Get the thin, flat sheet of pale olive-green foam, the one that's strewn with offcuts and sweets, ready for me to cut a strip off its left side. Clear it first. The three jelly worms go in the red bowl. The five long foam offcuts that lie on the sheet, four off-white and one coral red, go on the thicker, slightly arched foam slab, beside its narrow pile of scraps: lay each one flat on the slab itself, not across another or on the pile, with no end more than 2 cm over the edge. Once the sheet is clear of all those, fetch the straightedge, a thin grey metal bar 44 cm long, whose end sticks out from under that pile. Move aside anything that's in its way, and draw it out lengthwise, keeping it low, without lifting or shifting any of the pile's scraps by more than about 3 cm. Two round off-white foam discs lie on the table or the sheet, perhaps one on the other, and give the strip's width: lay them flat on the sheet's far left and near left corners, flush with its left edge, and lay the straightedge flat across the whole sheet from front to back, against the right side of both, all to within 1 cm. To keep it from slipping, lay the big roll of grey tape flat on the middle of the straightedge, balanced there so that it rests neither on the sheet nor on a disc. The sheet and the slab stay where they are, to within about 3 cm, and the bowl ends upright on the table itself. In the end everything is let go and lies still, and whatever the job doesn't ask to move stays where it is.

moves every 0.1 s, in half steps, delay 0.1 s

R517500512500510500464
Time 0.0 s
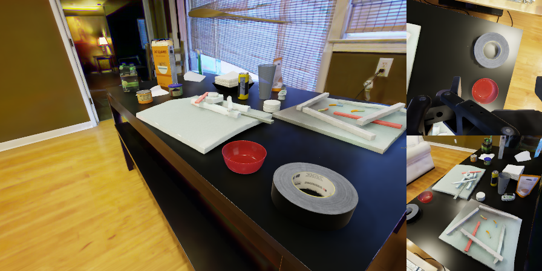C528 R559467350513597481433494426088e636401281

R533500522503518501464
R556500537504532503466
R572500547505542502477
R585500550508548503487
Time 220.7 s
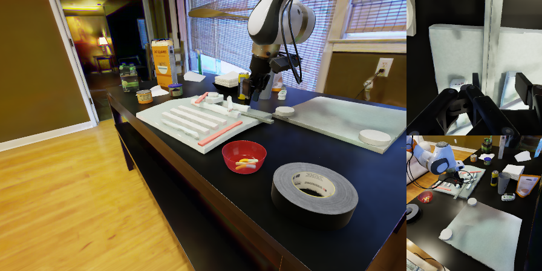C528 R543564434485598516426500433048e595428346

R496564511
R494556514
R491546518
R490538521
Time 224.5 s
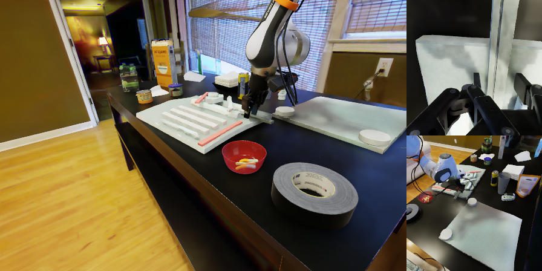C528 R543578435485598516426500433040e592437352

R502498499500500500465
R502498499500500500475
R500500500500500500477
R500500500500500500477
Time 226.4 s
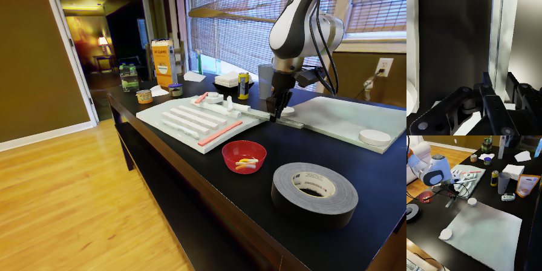C528 R561575415493600506425498433022e598424343

R562488436496498491490
R562488436496498491490
R561488439496498491490
R560488441496498493490
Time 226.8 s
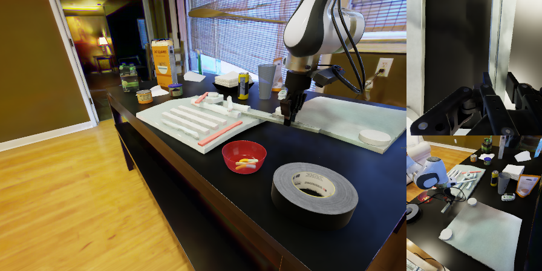C528 R571574403497600501425498434022e601419339

R560488441498496492490
R558490442498496492490
R559488444498498492490
R558488445498498492490
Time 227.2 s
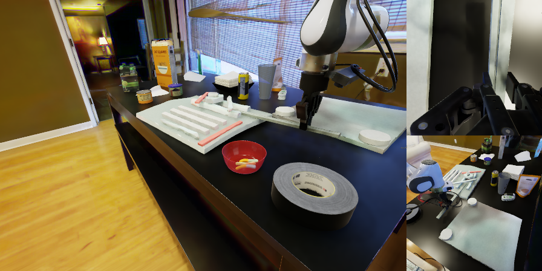C528 R580574393500600497425498433022e604415335

R558488445499498494490
R556488446499498494490
R551488450
R545488460
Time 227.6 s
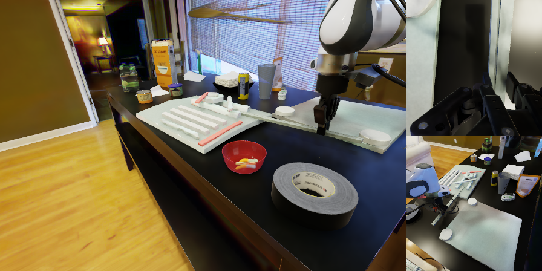C528 R589574384503600494425498434022e607412331

R536488469
R522488487
R517486494506498499490
R513486500506498499490
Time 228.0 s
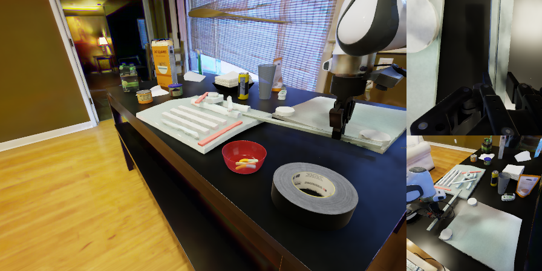C528 R595574376504600493425498434022e609410329

R514486502506498499490
R512488505507498501490
R510488506507498501490
R508488507507498501490
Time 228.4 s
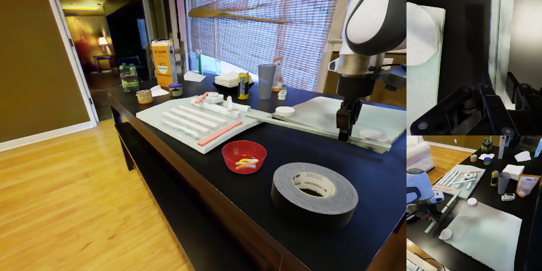C528 R597574373505600492425498433022e610409327

R511488508507498501490
R509488513507498501490
R504488518507498501490
R502488521507498501490
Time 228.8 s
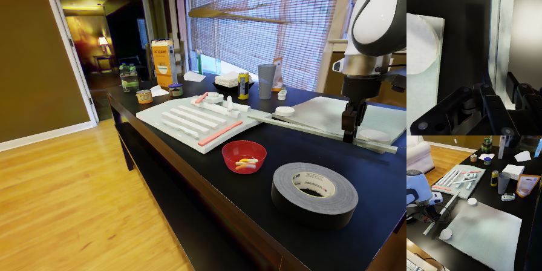C528 R599574371505600492426498433022e611408326

R499488525507498501490
R499488525507498501490
R498488528507500501490
R498490523
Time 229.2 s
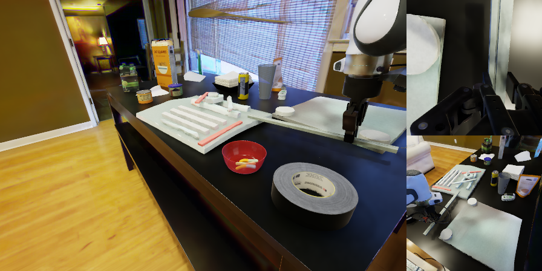C528 R599573371505600493426499433022e611408326

R497492517
R496496511
R496500506
R497502504
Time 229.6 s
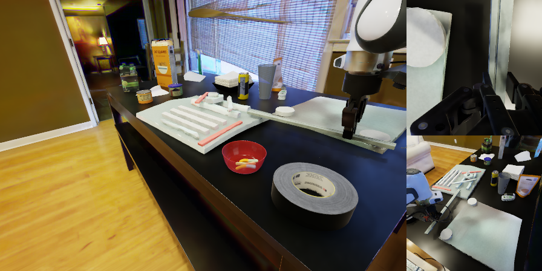C528 R599572373504600496427500432022e612408325

R496502502
R498504501
hold
R499504498
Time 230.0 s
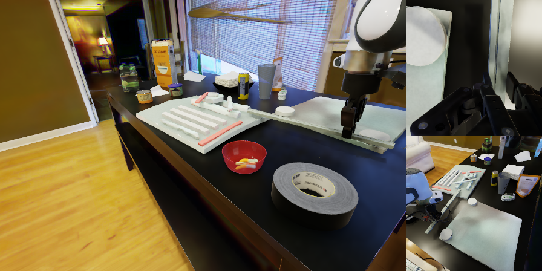C528 R599572374504600496426500433022e612408325

R499504498
R499504498
R499504498
R499504498
R499504498
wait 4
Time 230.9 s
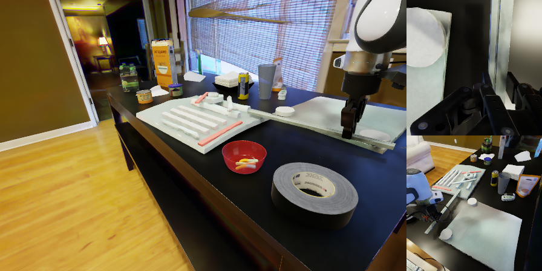C528 R599572374504600496426500433022e612408326

hold
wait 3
R500480500
R500460500
R512420510
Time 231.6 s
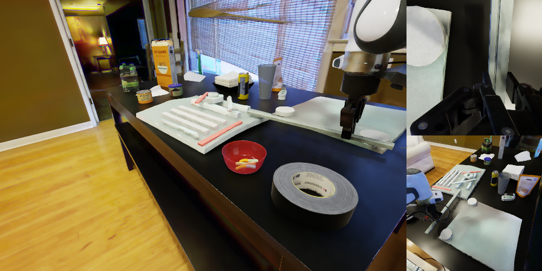C528 R599572374505600496426500433022e612407325

R524382517499504503490
R545382532502506504490
R559396538503510505490
R569420540503510505490
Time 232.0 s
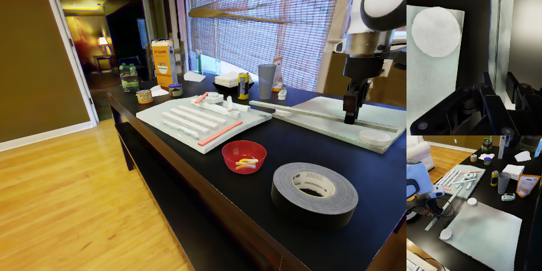C528 R602561379505600496425501434022e618404317

R577450542500510504490
R581468547500506504490
R583480550499506503490
R582494553499506503490
